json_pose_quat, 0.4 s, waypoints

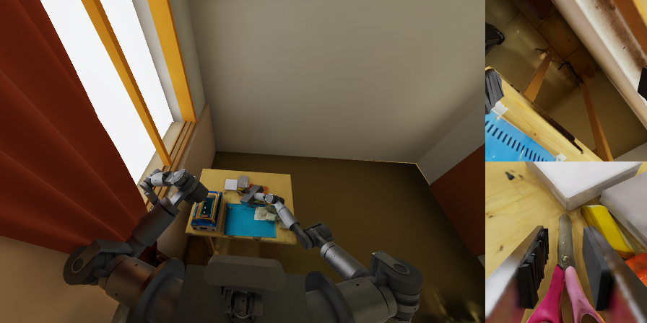R 662 58 26, 45 64 -62, 82 -57 2, 24. L 415 533 131, 1 -1 -100, 65 76 0, 96. Camera -103 4 1277, 65 4 -76, 8 -100 1
{"right": {"position": [0.662, 0.058, 0.026], "rotation": [0.197, -0.795, -0.421, -0.390], "gripper": 0.024}, "left": {"position": [0.415, 0.533, 0.131], "rotation": [0.007, 0.348, 0.938, -0.003], "gripper": 0.096}}

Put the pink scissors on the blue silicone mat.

{"right": {"position": [0.662, 0.058, 0.014], "rotation": [0.192, -0.799, -0.412, -0.393]}}
